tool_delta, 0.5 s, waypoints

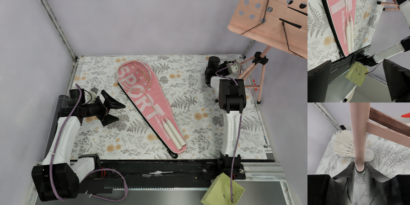R 446 896 760, 90 15 40, 30 45 -84, 16. L -182 768 405, 72 54 44, 44 -84 30, 86. Camera 955, -2 86 51, 100 3 0

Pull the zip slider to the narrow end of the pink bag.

R495494476503497499485 L501501500500500500501
